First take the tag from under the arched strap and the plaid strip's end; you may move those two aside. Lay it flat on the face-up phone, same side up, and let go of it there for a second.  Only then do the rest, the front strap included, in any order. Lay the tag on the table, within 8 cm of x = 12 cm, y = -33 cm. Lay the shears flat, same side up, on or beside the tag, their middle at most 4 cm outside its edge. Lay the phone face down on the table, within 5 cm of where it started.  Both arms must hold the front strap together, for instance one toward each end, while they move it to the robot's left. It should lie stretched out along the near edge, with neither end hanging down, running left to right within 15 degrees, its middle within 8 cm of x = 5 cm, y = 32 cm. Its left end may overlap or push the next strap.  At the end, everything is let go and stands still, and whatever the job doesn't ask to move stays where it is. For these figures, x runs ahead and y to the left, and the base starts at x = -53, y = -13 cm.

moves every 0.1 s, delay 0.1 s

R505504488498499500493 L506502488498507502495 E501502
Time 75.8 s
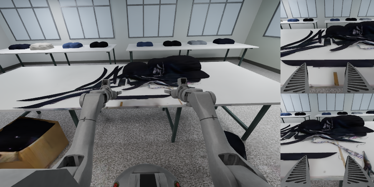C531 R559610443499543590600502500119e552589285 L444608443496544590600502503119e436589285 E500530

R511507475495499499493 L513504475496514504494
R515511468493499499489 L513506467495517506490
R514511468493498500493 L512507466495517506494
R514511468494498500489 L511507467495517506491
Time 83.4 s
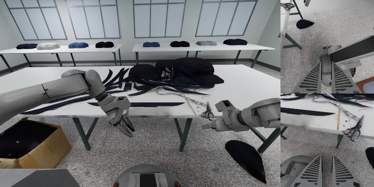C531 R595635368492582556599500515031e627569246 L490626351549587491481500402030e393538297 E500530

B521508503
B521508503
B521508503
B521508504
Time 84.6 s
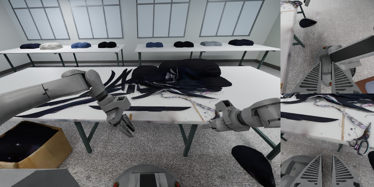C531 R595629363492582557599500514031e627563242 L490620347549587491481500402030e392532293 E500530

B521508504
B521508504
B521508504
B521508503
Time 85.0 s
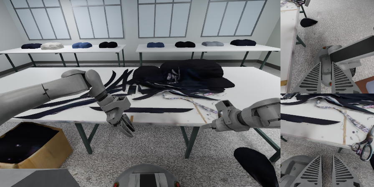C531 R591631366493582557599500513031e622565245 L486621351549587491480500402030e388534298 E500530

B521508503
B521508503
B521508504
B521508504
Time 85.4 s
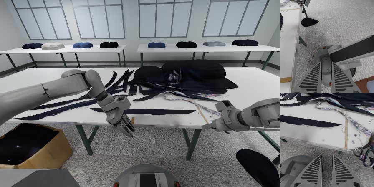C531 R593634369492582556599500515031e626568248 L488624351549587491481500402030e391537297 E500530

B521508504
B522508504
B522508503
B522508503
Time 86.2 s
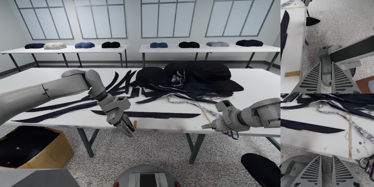C532 R591635366493582557599500513031e622569245 L486625351548587490480500402030e388538298 E500530

B521508503
B521508503
B521508503
B521508504
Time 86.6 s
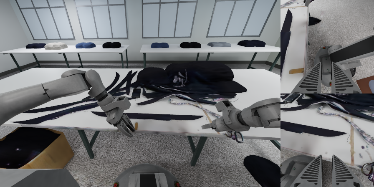C531 R597636369492582556599500515031e631570248 L492626352549587491482500402030e395539297 E500530

B521508504
B521508504
B522508504
B522508503
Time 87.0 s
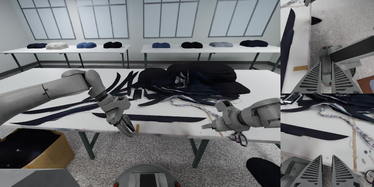C532 R595637365492582556599500515031e628570244 L490627348549587491481500402030e393539294 E500530

B522508503
B522508503
B521508504
B521508504
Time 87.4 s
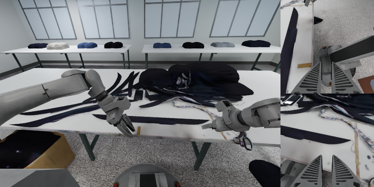C531 R598636370492582556599500515031e630570248 L493627353549587491481500402030e395539299 E500530

B521508504
B521508504
B521508503
B521508503
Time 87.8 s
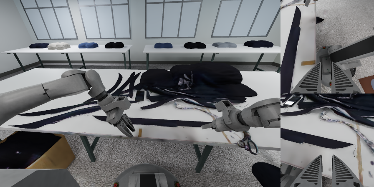C531 R593633369492582556599500515031e626567248 L489624352549587491481500402030e392536297 E500530

B521508503
B521508504
B521508504
B522508504
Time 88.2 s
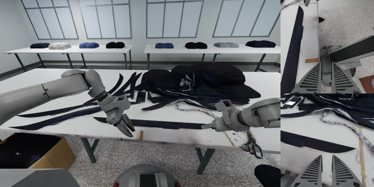C531 R593632370491582556599500515031e626566249 L488622352549587491482500402030e391535298 E500530

B522508504
B522508504
B522508503
B521508503
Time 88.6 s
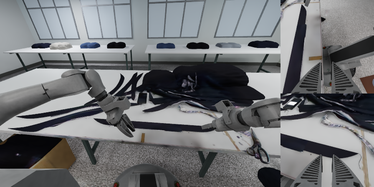C531 R591630368492582557599500514031e623564246 L486620351549587491481500402030e389533297 E500530

B521508503
B521508504
B521508504
B521508504
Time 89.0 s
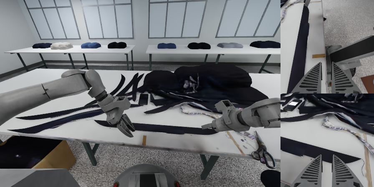C531 R592632368491582556599500516031e625566247 L487622350549587492482500402030e390535295 E500530

B521508504
B521508503
B521508503
B521508504
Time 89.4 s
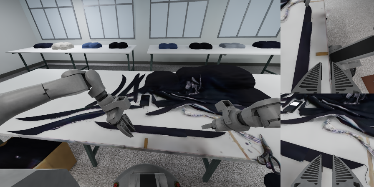C532 R590634368492582556599500515031e623568247 L485624351549587491481500402030e388537297 E500530

B522507504
B522507504
B522507503
B522508503
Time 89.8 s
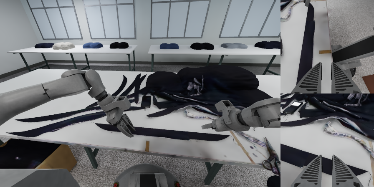C530 R594629370492582556599500515031e627563249 L489619353549587491481500402030e392532298 E500530

B521508504
B521508504
B521508504
B521508503
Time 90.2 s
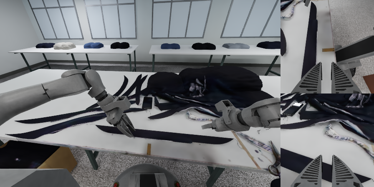C531 R593631368492582556599500515031e626565247 L488622351549587491481500402030e391534296 E500530

B521508503
B521508504
B521508504
B522508504
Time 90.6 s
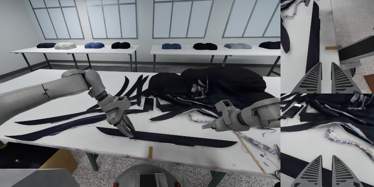C531 R590632369492582557599500514031e622566247 L485622352549587491481500402030e387535299 E500530

B522508504
B522508503
B522508503
B521508503
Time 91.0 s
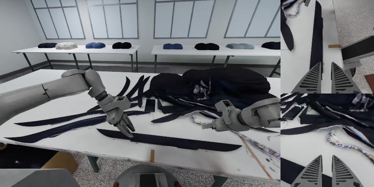C531 R593633368492582557599500514031e625567247 L488624352549587491481500402030e391536298 E500530

B521508504
B521508504
B521507504
B521507504
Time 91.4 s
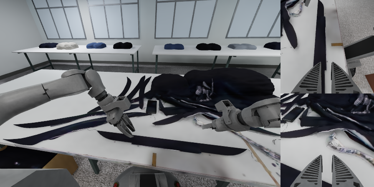C531 R589632369492582556599500515031e621566248 L484623352549587491481500402030e386535298 E500530

B521507503
B521508503
B521508504
B522508504
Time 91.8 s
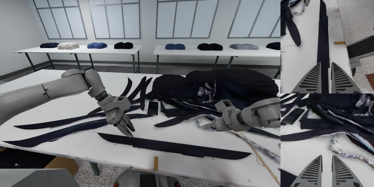C531 R592633367492582556599500515031e625567246 L487623350549587491482500402030e390536295 E500530

B522508504
B522508503
B522508503
B521508503
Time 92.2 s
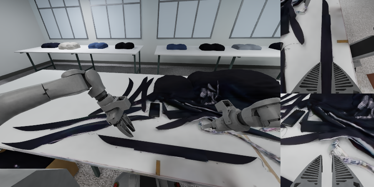C531 R590633366492582556599500515031e623567245 L485624349549587491481500402030e388536295 E500530

B521508504
B516506503
B512504502
B508503501
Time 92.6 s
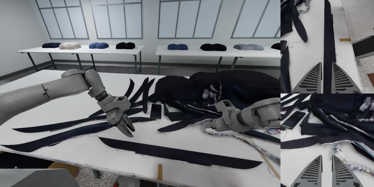C531 R596635365492582556599500515031e628569244 L491626348549587491481500402030e394538294 E500530

hold
hold
hold
hold
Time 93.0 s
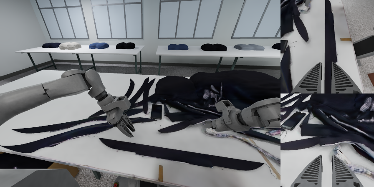C531 R594629367492582557599500514031e626563246 L489620350549587491481500402030e392532296 E500530

hold
R500503501
R501505503
R502505504
R503503506
R503504506
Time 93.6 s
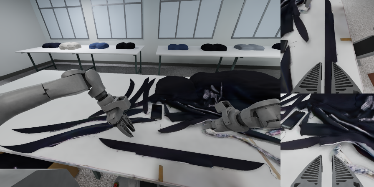C531 R594631367492582556599500514031e626563246 L489620350549587491481500402030e392532296 E500530

R503504506
R503504507501501499500
R502504507
R503503507
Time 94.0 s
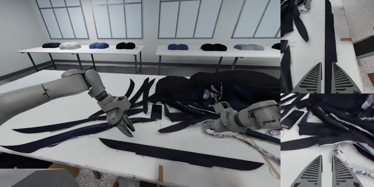C531 R594633369492582556599500514031e626563247 L489620350549587491481500402030e392532296 E500530

R504503507
R503504506
R503503506
R503504506
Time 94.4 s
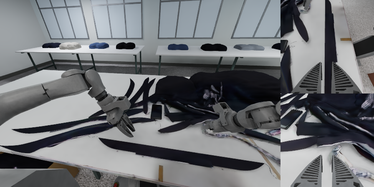C531 R595635370492582556599500514031e626564248 L489620350549587491481500402030e392532296 E500530

R503504506
R502504505
R502504504e496507503
R501506504e495508503
